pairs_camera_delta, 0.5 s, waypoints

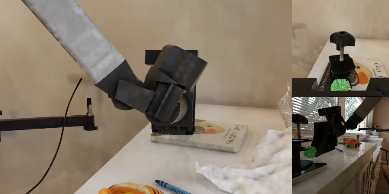R 65 62 743, 22 1 98, 97 3 -22, 28. Camera 253, 0 -98 -21

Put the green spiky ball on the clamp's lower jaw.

position x=+5 y=+2 z=+23 rotation rx=+0.0 ry=+0.0 rz=+0.7 grip=+1
